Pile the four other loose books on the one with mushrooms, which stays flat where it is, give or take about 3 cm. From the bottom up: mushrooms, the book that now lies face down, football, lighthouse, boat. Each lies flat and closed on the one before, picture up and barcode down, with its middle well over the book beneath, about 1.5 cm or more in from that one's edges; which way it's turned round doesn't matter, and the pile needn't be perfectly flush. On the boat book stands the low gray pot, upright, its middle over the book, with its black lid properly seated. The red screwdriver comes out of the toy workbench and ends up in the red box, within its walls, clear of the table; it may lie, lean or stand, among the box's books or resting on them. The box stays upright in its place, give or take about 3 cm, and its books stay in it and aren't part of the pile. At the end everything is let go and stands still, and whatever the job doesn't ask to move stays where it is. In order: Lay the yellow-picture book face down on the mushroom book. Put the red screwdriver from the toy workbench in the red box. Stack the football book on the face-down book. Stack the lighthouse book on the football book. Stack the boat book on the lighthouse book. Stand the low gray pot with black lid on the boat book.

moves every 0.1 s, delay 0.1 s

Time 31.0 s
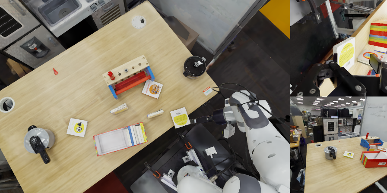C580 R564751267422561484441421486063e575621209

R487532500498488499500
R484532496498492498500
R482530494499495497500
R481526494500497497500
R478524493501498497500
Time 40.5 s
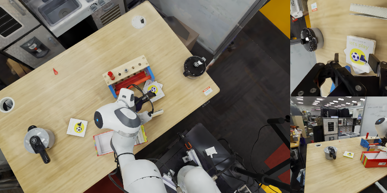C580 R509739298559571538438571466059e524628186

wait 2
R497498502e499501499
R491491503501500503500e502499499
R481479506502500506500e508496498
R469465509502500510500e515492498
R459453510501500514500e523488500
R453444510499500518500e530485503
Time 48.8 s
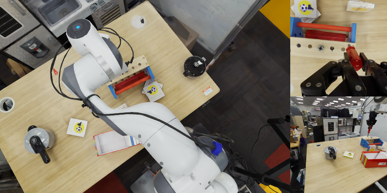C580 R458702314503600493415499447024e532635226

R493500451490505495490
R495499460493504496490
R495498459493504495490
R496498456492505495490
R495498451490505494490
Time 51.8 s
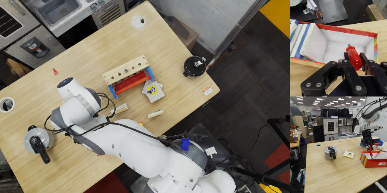C580 R450736245527576441409500458024e522639222

R506529485
R506521487
R504514491
R503507494
R502504496
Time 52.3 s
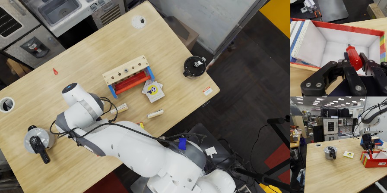C580 R452742242527576441409500458024e522639222

R502503496503501501527
R502503497503501501527
R502500497502501501527
R502497498502501500518
R499487505501501500509
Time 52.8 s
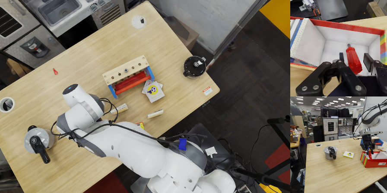C580 R451743242526577442409500459050e522638221

R496480512
R494469516
R494459519
R496450518
R497445517
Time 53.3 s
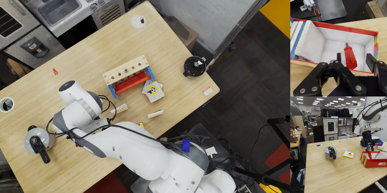C580 R449734245525578443409498458050e523637221

R498459512
R500475509500501497500
R501490505500501497500
R502497504499501496500
R502499504499501496500
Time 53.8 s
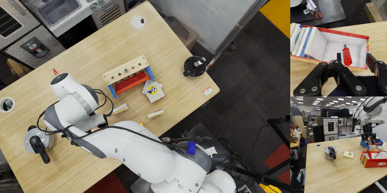C580 R448724248524579443409497458050e524636221

R502499504500501496500
R501500505500501497500
R500500505
R500501504
R500501503
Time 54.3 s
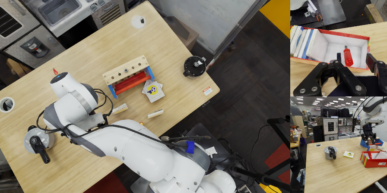C580 R449723248526577442409500459050e523637222

R501500502
hold
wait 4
R487505505504499503500
R474509510509498506500
R473510510509498506500
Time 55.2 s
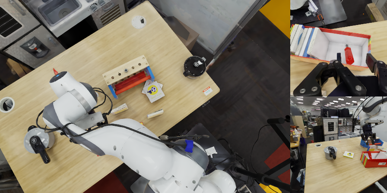C580 R447724250525579444409500459050e522638222

R465513512511497507535
R460516514512496508535
R453519518514496509532
R462516514511497507523
R460517514511497507514
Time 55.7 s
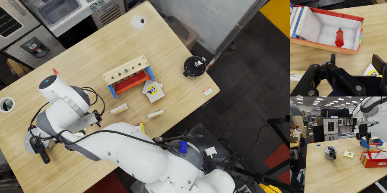C580 R435728255520588458411499455080e519640221

R458518516512497508505
R453520519514497509500
R462517514511497507500
R461518513511497507500
R459520514512497508500
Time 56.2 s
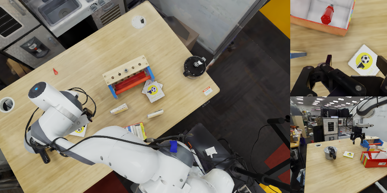C580 R423733260514595471413498451085e515644221

R454523517514496509500
R463519512511497507500
R463523511512497507500
R464524511513497507500
R465525512513497507500
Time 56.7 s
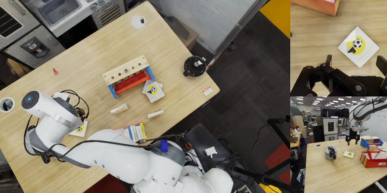C580 R410740265506599486415498447085e510648220

R468524510512497506500
R478517507508498504500
R482516506507498504500
R485514505507498504500
R487514505507499504500
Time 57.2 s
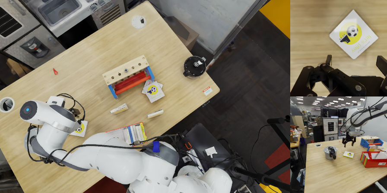C580 R402747267501600496417499444085e507651219

R489515502506499503500
R492515501505499502500
R493514500505499502500
R494513501505499502500
R494513501505499503500
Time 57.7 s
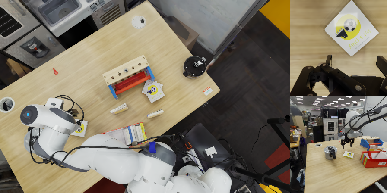C580 R399750267499600501417500444085e505653219

R496511500504499502500
R498508500503499502500
R500506499503499501500
R500504500
R501504499
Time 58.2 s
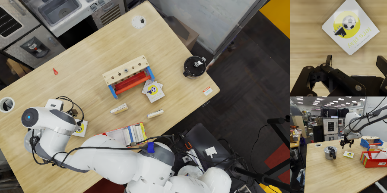C580 R397752268498600503418500443085e504653218

R500504499
R501503499
R502501499
R502499499
R502498499
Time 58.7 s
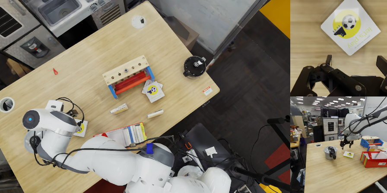C580 R397754267497600505418500443085e504653217

R502497499
R502497499
R502498499
hold
hold
